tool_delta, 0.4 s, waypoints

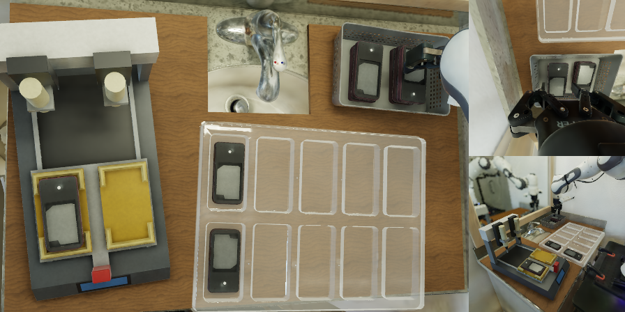R 546 780 219, 0 100 0, -100 0 8, 69. Camera 868, 23 97 7, 97 -23 0

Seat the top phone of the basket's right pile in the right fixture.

R499502506499500500499
